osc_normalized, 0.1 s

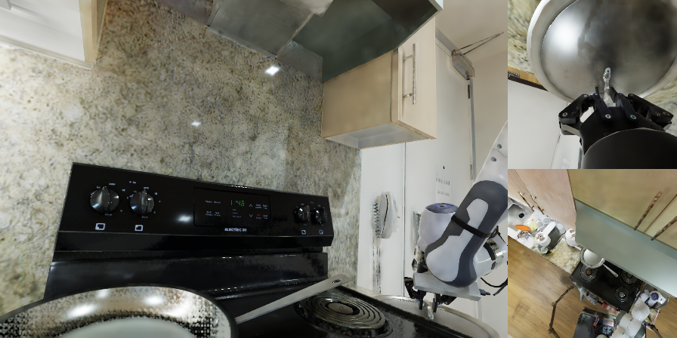R 605 -496 38, 16 -48 -86, 95 31 1, 31. Camera 483 476 293, 67 -73 15, -74 -66 9

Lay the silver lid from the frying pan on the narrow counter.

[-0.002, 0.000, -0.001, 0.000, 0.000, 0.000, 0.30]
